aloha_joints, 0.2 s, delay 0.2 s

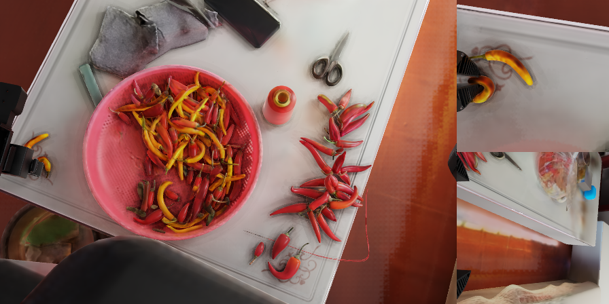R joints 10 -9 -17 -115 9 46 40, 465 -344 198, 77 22 -59, 26 -97 -2, 94. L joints -14 83 -75 -104 107 19 27, 139 428 20, 0 0 -100, 17 -99 0, 7. Camera 155 2 967, 17 7 -98, 37 -93 0
[-0.240, 1.444, -1.301, -1.811, 1.866, 0.339, 0.474, 0.07, 0.166, -0.161, -0.302, -2.014, 0.156, 0.799, 0.706, 1.00]

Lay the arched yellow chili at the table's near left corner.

[-0.241, 1.469, -1.299, -1.842, 1.882, 0.337, 0.482, 0.21, 0.166, -0.161, -0.302, -2.014, 0.156, 0.799, 0.706, 1.00]
